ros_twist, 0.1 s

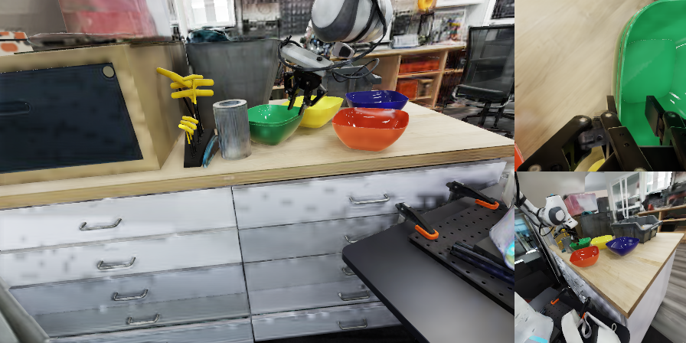R 540 181 114, 33 18 -93, 81 44 37, 34. Camera -102 584 311, 82 -33 -47, -41 -91 -8

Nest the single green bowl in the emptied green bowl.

twist: {linear: {x: -0.055, y: -0.026, z: 0.206}, angular: {x: 0.01, y: 0.03, z: 0.00}}
gripper: {position: 0.074}
